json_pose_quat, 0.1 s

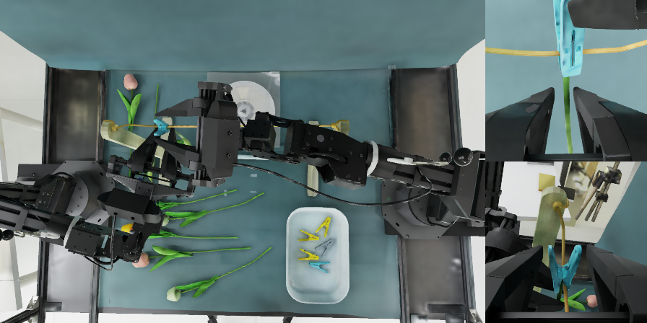R 109 118 468, 13 97 -22, 96 -8 25, 33. L 116 138 391, 97 -23 0, -23 -97 -5, 14. Camera 7 -20 975, 10 4 -99, 1 -100 -3
{"right": {"position": [0.109, 0.118, 0.468], "rotation": [0.345, -0.518, -0.586, -0.519], "gripper": 0.033}, "left": {"position": [0.116, 0.138, 0.391], "rotation": [0.063, 0.702, -0.098, 0.703], "gripper": 0.014}}

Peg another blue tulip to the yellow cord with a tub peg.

{"right": {"position": [0.095, 0.095, 0.483], "rotation": [0.336, -0.519, -0.598, -0.510], "gripper": 0.034}, "left": {"position": [0.082, 0.145, 0.405], "rotation": [0.081, 0.714, -0.093, 0.689], "gripper": 0.015}}
